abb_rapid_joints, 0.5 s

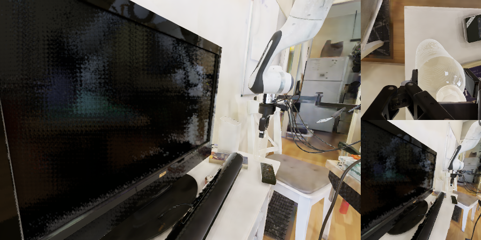R joints -39 38 -21 -117 28 152 -58, 512 279 145, 0 1 -100, -93 36 0, 63. Camera -453 505 410, 95 22 -22, 23 -97 4
MoveAbsJ [-39.2,38.1,-20.6,-116.8,27.9,151.8,-58.2], vmax, fine, tool0;
g_MoveTo 63.2;

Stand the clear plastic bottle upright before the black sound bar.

MoveAbsJ [-30.1,20.9,-29.1,-127.8,18.3,146.1,-50.4], vmax, fine, tool0;
g_MoveTo 23.7;
